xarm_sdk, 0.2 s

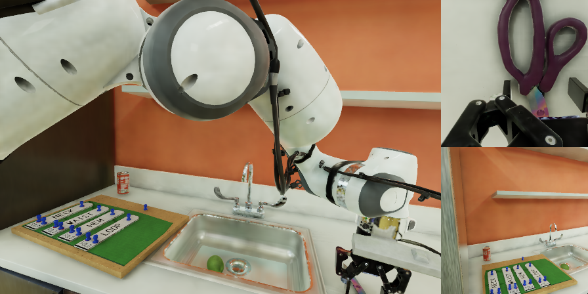R 448 -579 128, -1 2 -100, 9 100 2, 63. Camera -78 -368 532, 95 28 -16, 29 -96 5
arm.set_servo_cartesian([448.0, -578.6, 127.7, 179.0, -0.7, 175.0])
arm.set_gripper_position(645)

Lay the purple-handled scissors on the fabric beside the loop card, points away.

arm.set_servo_cartesian([449.6, -582.4, 124.1, 179.6, -0.4, 175.1])
arm.set_gripper_position(648)
